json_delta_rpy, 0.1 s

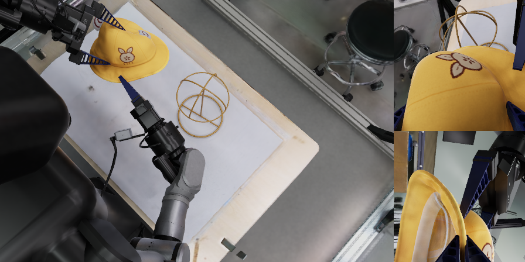R 287 116 334, 8 95 29, -20 -27 94, 7. L 331 177 375, 44 -69 -57, -88 -22 -42, 92. Camera 155 -277 1168, 20 18 -96, 69 -72 1

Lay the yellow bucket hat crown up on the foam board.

{"right": {"position": {"x": 3.6, "y": -0.2, "z": 9.5}, "rotation": {"roll": 1.3, "pitch": -3.0, "yaw": -1.7}, "grip": 0.00}, "left": {"position": {"x": 3.0, "y": -2.0, "z": 13.2}, "rotation": {"roll": 1.6, "pitch": -2.8, "yaw": -1.5}, "grip": 0.50}}
